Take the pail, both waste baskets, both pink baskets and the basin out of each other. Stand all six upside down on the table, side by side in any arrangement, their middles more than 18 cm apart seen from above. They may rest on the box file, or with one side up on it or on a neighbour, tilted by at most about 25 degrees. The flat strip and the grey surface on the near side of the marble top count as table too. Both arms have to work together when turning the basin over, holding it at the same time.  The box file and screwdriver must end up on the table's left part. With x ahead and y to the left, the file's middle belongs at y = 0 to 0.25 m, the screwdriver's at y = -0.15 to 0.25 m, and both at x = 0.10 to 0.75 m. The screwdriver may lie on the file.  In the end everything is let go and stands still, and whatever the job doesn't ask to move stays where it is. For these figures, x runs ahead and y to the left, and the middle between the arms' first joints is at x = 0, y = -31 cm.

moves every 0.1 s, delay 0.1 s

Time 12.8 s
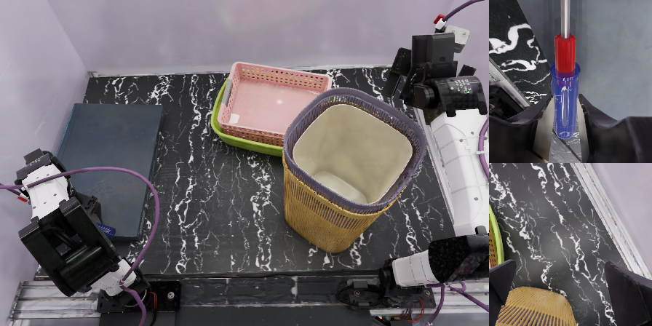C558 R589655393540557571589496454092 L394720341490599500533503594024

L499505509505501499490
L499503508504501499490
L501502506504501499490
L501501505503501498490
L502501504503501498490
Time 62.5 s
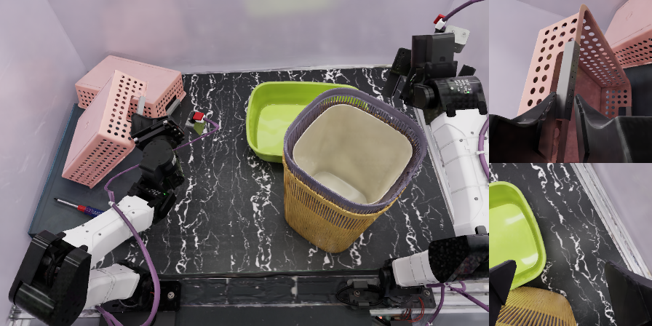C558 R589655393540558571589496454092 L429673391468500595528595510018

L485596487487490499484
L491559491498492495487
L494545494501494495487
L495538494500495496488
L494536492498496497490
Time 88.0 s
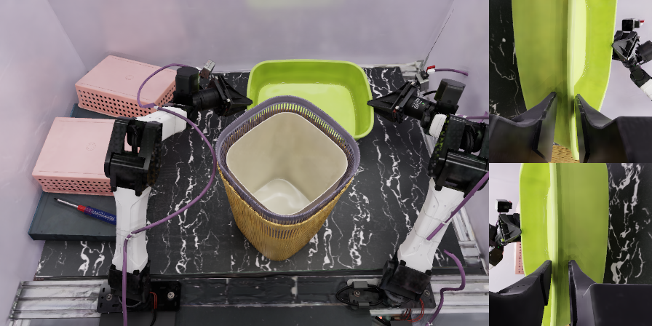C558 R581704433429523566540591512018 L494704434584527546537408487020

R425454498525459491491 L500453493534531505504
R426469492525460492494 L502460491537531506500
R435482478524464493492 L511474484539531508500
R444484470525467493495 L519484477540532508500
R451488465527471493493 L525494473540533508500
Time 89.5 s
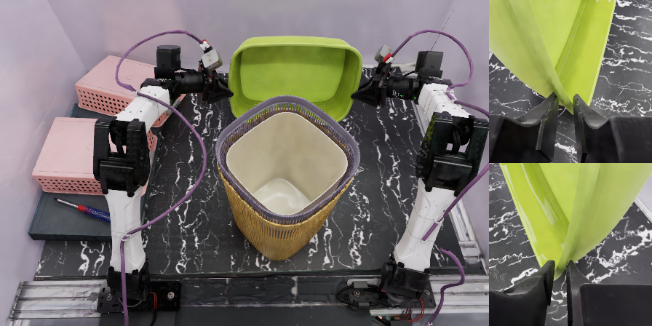C558 R568699434414526544543493590013 L484696435593526527525510404017

R479477490553480491500 L553497479555525502500
R481481491553481490500 L556502479555524502504
R481483493554481489500 L557502481555522502500
R480487494554482487500 L557504481555521502504
R480492494553483486504 L558507479554521503504
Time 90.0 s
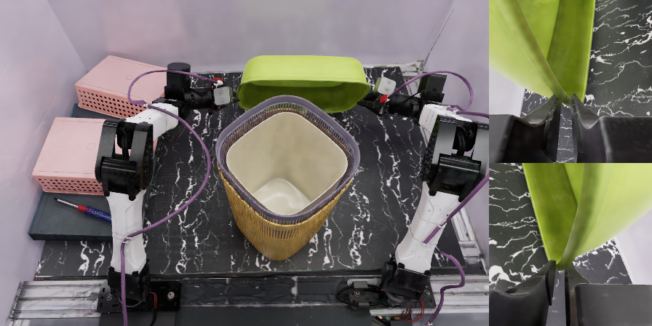C558 R574707433416521549531445577011 L489703434593523527508560420012

R481494495552484484500 L559510479553520503500
R481496497552484482500 L560516478551520504504
R481504498551485480504 L562524477549519504500
R481513497549487479500 L564529476547518504504
R484516500543490480504 L559529481541516503500
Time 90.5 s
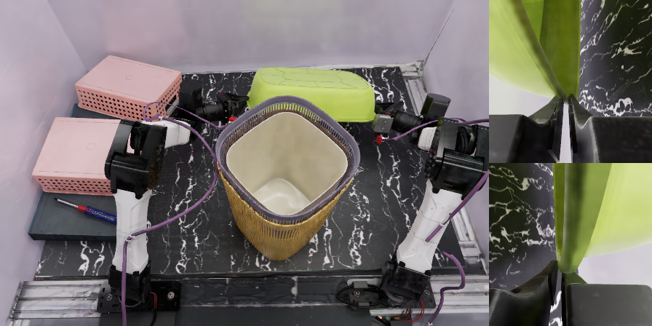C558 R582714433420516557510409540006 L496707435593518532494593463007

R487514504538492480500 L553527486535514502504
R487502508530493484504 L543524486525512502500
R487493509525494487500 L534519488518510501500
R489488509518495491500 L527508491514508500500
R493487509513497493500 L521502494511507499500
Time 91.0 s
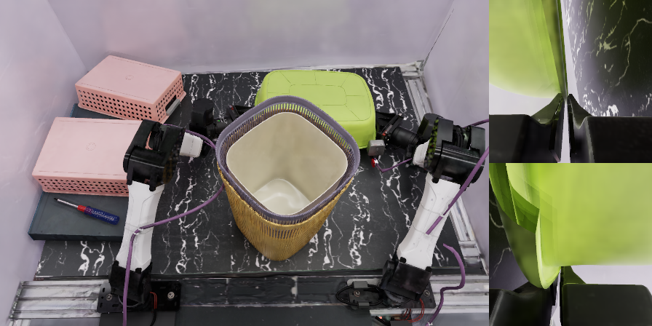C558 R587725435424514564492401512005 L501721436592517535486598488005

R492487508510497494500 L521500493509507498500
R491488508508497495500 L521499493507507498500
R490488508507497496500 L521499493506507498500
R490489507507497496500 L521499493506507498500
R490489507507497497500 L522499493506507498500
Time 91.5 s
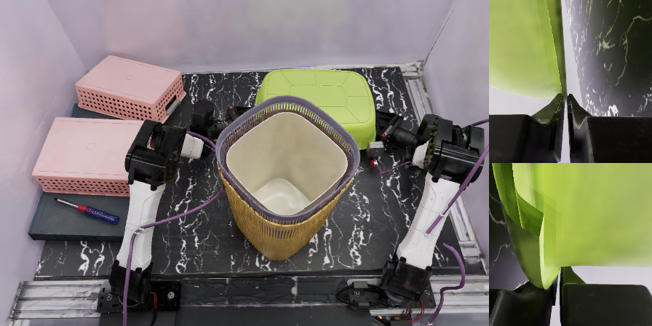C558 R587724435424513564489401507005 L501721436592516535486599492005

R490489507506497497500 L521499493506507498500
R490490506505497497500 L520499492505507499500
R489493504503497498500 L518500490503506499500
R488495502502497499500 L518499489502506499500
R488495502502496500500 L517499489501506499500
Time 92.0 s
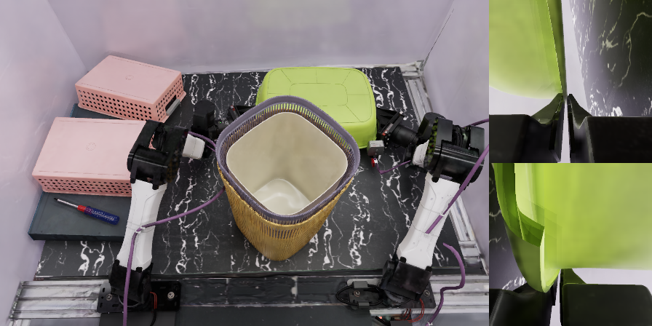C558 R588723436425512565487401503005 L502721437592514536486599496005

R488496502502496500500 L517500489501506499500
R494493507494501500540 L514498494499504501540
R499491512485506501540 L511497499496501502540
R497493515476507502540 L513497500494501504540
R494488515471507504540 L509497504492500504540
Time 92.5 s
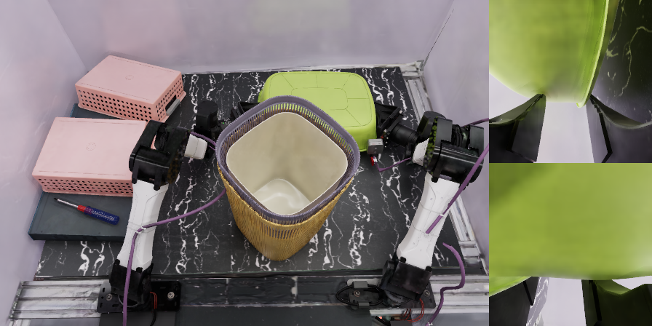C558 R589725438427516566487401510045 L505722436593515534485599495045

R490484513473506504540 L507494505493499504540
R488490508473505504530 L506492505493499504530
R495502503468509501510 L500494504492498506510
R499506503463512498500 L498498500490499508500
R507504501461513494500 L494501500486498514500
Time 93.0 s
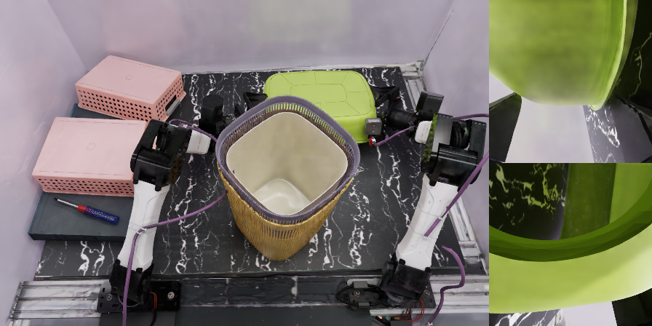C558 R588722444431533564489408536093 L507721439591521535482598490092

R513503497459514492500 L490505500482497519500
R523509488459514492500 L486508500477496524500
R531522478458514493500 L481512500474494528500
R529525470463513499500 L475518499472492530500
R524520465469513504500 L467524497471491531500
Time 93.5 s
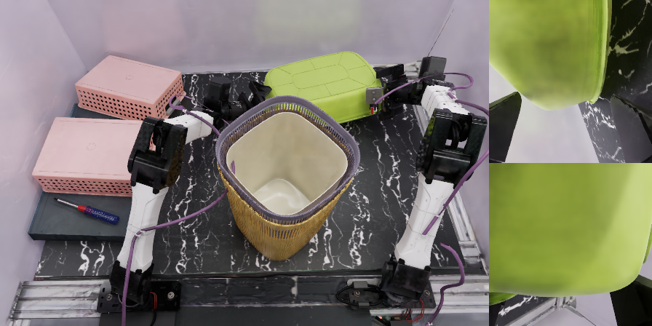C558 R594716451443559558486424563093 L509717442585541532465591478092

R521489464475517511500 L463531495473491528500
R524457470480523515500 L463542491474491524500
R522436468481529519500 L470551486477494518500
R515424462481533521500 L478548484481495512500
R497429444475537525500 L495529486489498504500
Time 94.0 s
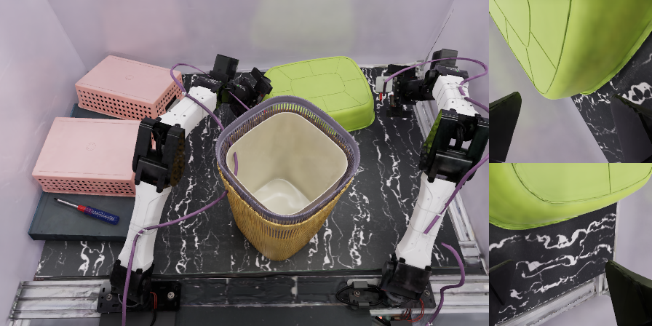C558 R599712444446566553506441580093 L506714444573562528449578463092

R483440431470540527500 L509509489496500497500
R473457420464542530500 L525505490498501494500
R470474414459543531500 L535504491499501491500
R467482415457543531500 L542501494499501490500
R465485414456543531500 L544506496499501490500
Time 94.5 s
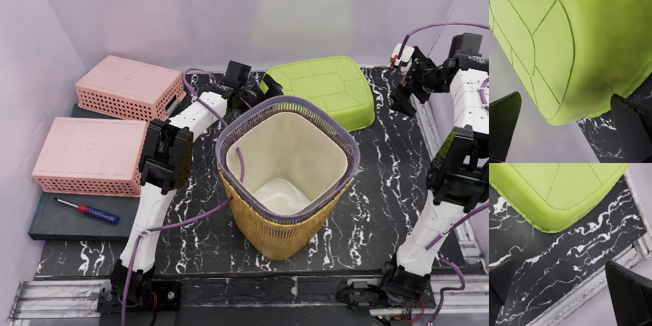C558 R593689423449565557553471580093 L517714440577558526450580467092

R465483413456544530500 L545513498498501490500
R466480412456544530500 L546515500498501490500
R466479414457544529500 L545514501499500490500
R465481415457543529500 L544510502499500490500
R471487427462536524500 L537508503499499491500
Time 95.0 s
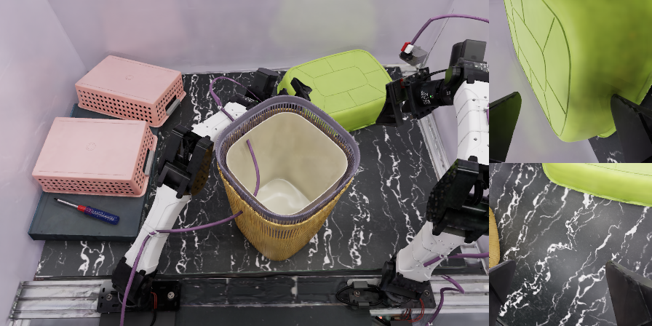C558 R580679397449570551583524550093 L539714436585547523459588475092

R476492440467530520500 L529508506499499493500
R486498460475521513500 L516510507497498496500
R492504473481514508500 L508514506496497498500
R496506481486509505500 L500517505495497500500
R498506485489507503500 L496518505495497501500
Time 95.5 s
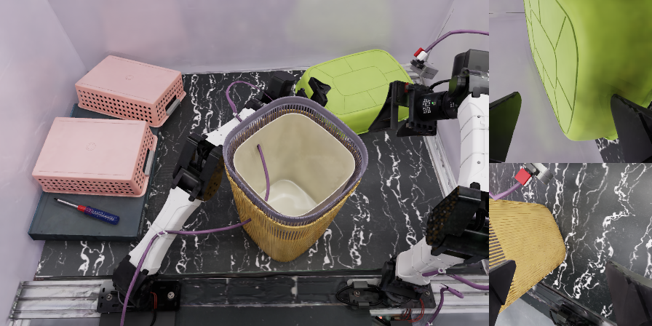C558 R573674383448572546585548520093 L551712436590538523466592480092

R499506486491505502500 L495518505495497501500
R499506486491505501500 L494519505495497501500
R500505488493504500500 L494519505494497501500
R501502491496503500500 L494519505494497501500
R501499495 L494518504495497502500
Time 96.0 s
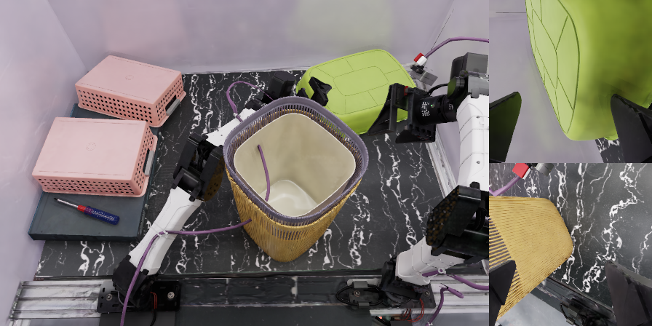C558 R573676381449575542585551512093 L551712437590537523467592479092

R501499498 L494515504496498502500
L494506504498498501500
R502500501 L495499504
R502500502 L495497503
R501500502 L496497502
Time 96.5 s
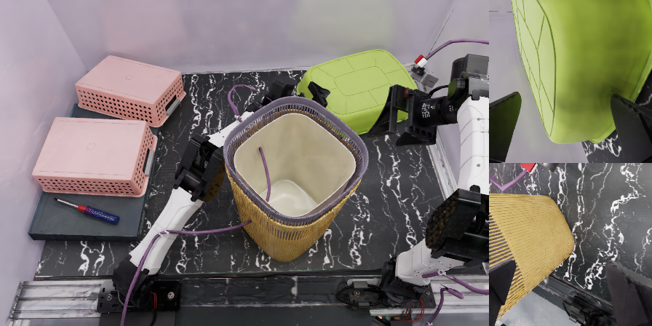C558 R573676379449575542585551511093 L551717436589539522466591475092

L497497502
L498497501
L498497500
L499497500
L499497500
L499497500
L499497499
L499497499
L499498499
L499495500
L500494500
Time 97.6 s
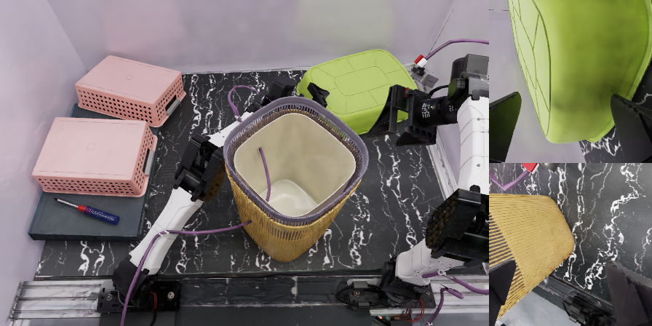C558 R573676379449575542585551511093 L551718436589540523466590474092

L500493500
L500493500
R499502498497501501500 L495490500
R498504496494503502500 L490488500
R495510491485507505500 L472477499
R492515485477512509500 L455464500
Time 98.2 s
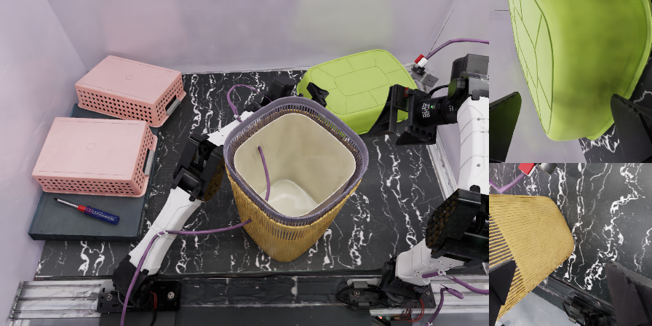C558 R573676380449575542585552510093 L550717435588541522465590473092

R489522477467517513500 L437454498498496498500
R486525471461520515500 L429443499496492495500
R484527467456522516500 L425445492488485493500
R483527466454523517500 L426454486480480492500
R482525466454523517500 L425466481473475491500
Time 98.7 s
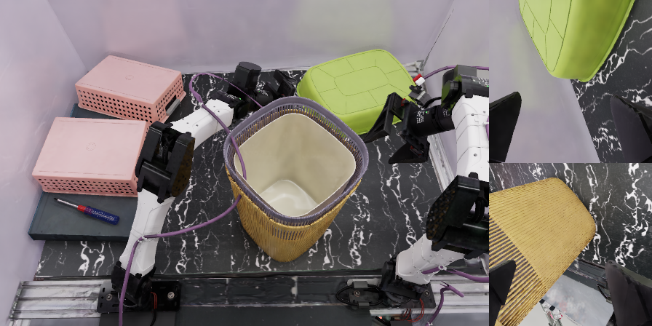C558 R569683374445579526576561477093 L523700432585544530469587461092

R482523466454524518500 L423475481468472492500
R481520467455524519500 L418483481463469493500
R480517468454525520500 L416487480460468493500
R480516469454525520500 L423491473451464490500
R479514471454525520500 L432495466443460486500
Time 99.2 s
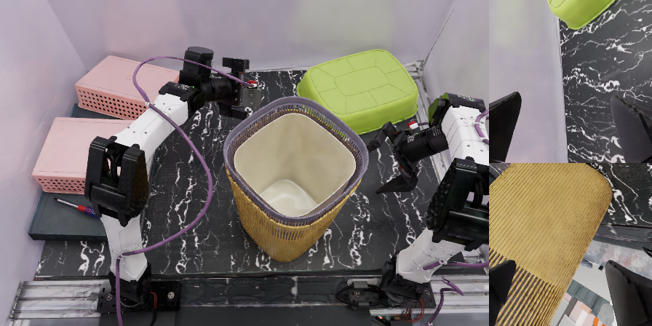C558 R565695363435576502555549432093 L492681425577546544498571430092

R479512472456527520500 L453499460435458482500
R479510474458528521500 L469495459433457478500
R480507478463528520500 L479492458432456476500
R482506484467528518500 L482493455430455475500
R486502492475523515500 L486501451429454475500
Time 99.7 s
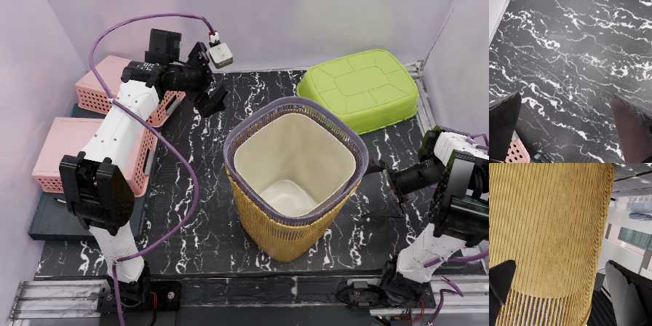C558 R558703352420559490524517404093 L475672413568559544548509413092

R489499496481519512500 L492510448427455476500
R493494501488513508500 L502528440425457476500
R495492501492509506500 L511532434425458476500
R496491501494506505500 L517537429426459477500
R497490499494505504500 L520536427427459477500
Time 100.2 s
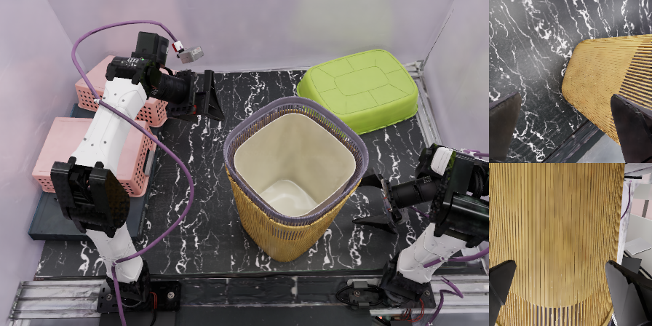C558 R556706350414551495508503400093 L471677392565571527576441471092

R497490498494505504500 L522533434429460478500
R496490497494504504500 L523532441431460479500
R497491497495503504500 L523531456431463481500
R497493497495502504500 L522533465430465483500
R498495497496501503500 L520531476431469484500
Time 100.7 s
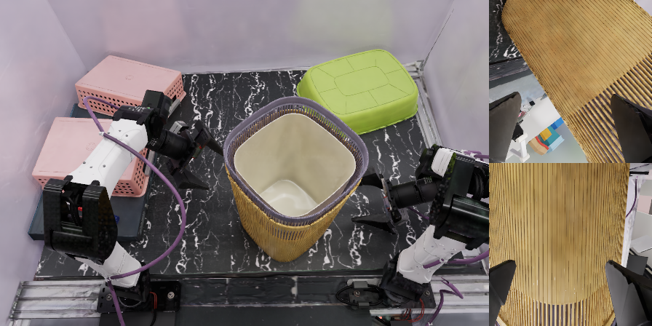C558 R555704351413550497505502400093 L476693363573568500555442561092

R499497498497501502500 L518531480432471485500
L514524488444478487500
L511519494455483490500
L508508501472489492500
L506503504482493493500
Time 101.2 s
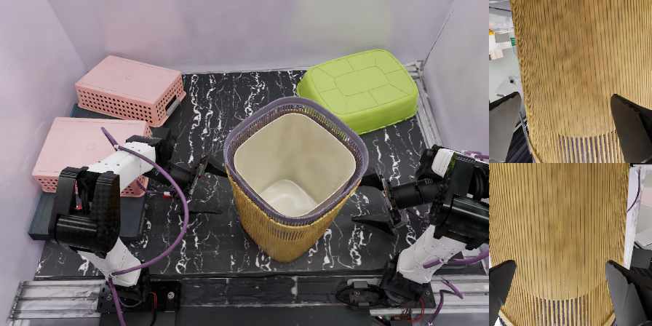C558 R555703350412547496503498400093 L480703354583554483526490596092

L505502503488496495500
L504503502490498495500
L503504501491499496500
L502504500491499496500
L502505499492499497500
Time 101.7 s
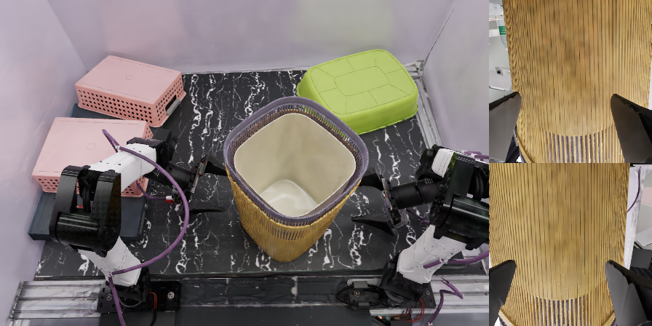C558 R555703350412547496503498400093 L481703355585550483522495597092

L501503499494499498500
L500501500497500499500
hold
hold
hold
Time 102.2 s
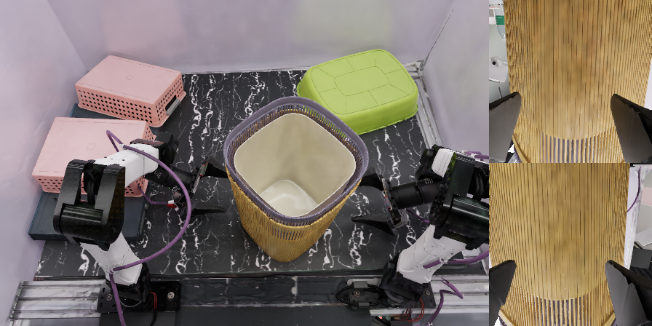C558 R555703350412547496503498400093 L482704355586547481521501598092

L500498500
L500498501
L500498501
L500498501
L500498501
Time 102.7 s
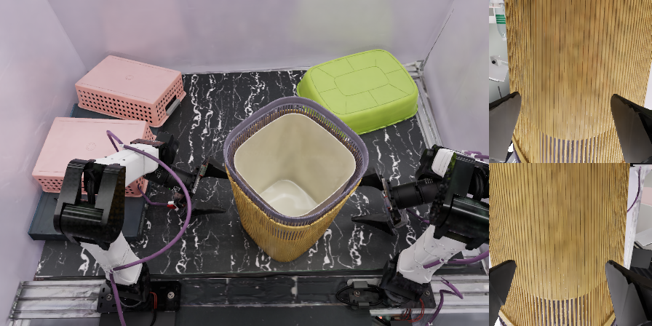C558 R555703350412547496503498400093 L482704355586547480521503598092

L500498502
L500499501
hold
hold
hold
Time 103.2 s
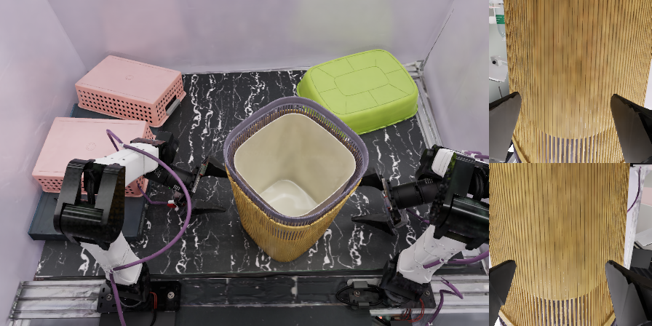C558 R555703350412547497503498400093 L482704355586547480521502598092

R492501501 L507500501
R484501503 L514500501
R479500503 L519500500
R477497504 L522500498
R480494505502502500500 L519500497
R483494506502503500500 L516501497
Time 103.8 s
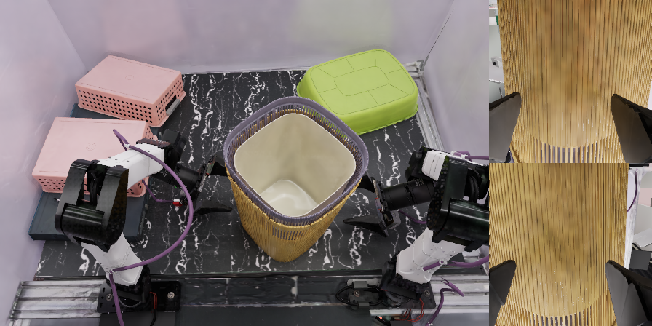C558 R550705349413548494505497400093 L486703355586547480522501597092

R486492505501503502500 L513501496499499499500
R487491504501503504500 L513500495499500498500
R488488502500502506500 L512497493500502497500
R488486501500501507500 L513494492501503495500
R487485499500500508500 L514492491501504494500
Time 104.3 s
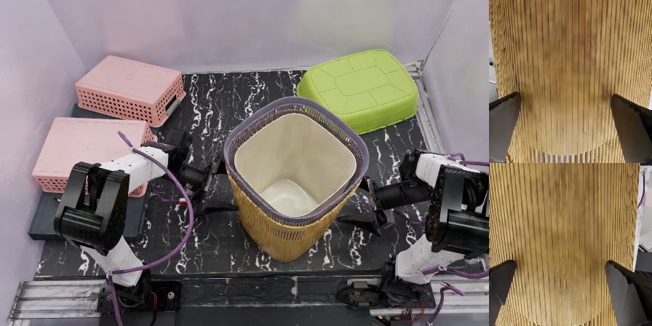C558 R547705351412548497502497400093 L489703356587546481521500598092

R487484497500499508500 L515489490502505493500
R487485496500499507500 L514490490502505493500
R488485496501498507500 L514490491502504493500
R488485496501498507500 L514490491502505493500
R488485496501498507500 L514490491502504493500
R488485496501498507500 L514490491502504493500
R488485496501498507500 L514490491502505493500
R488485496501498507500 L514490491502505493500
R488485496501498507500 L514490491502505493500
R487469500502499509500 L516470492504506489500
R486452504504500512500 L518451493506507485500
R485443504504501513500 L519441493506507484500
